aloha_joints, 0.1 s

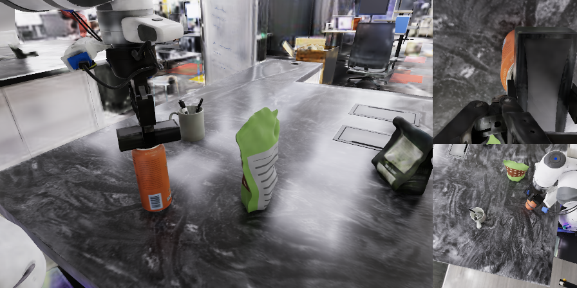R joints 12 -45 -2 -147 -2 102 37, 315 50 178, 1 0 -100, 46 89 0, 47. Camera 37 -379 409, 66 59 -47, 65 -76 -3
[0.206, -0.786, -0.035, -2.561, -0.028, 1.784, 0.652, 0.53]

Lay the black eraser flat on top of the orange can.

[0.205, -0.797, -0.033, -2.580, -0.027, 1.793, 0.658, 0.15]
